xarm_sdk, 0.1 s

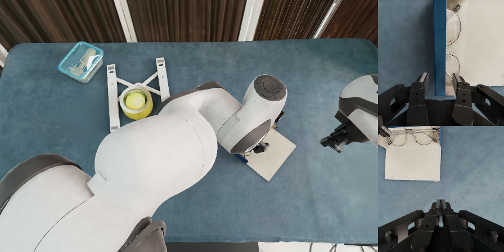R 498 -423 102, 6 28 -96, 77 -62 -13, 1. L 510 -188 49, 0 0 -100, -66 -75 0, 39. Camera 206 -30 867, 40 1 -91, 1 -100 -1
right.set_servo_cartesian([498.4, -422.7, 102.2, -172.0, -14.5, 49.1])
right.set_gripper_position(15)
left.set_servo_cartesian([509.7, -188.5, 49.4, 179.8, 0.1, -41.2])
left.set_gripper_position(385)

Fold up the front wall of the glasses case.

right.set_servo_cartesian([499.1, -421.8, 101.8, -172.0, -14.5, 49.0])
right.set_gripper_position(10)
left.set_servo_cartesian([511.5, -190.3, 48.8, 179.8, 0.0, -41.1])
left.set_gripper_position(387)
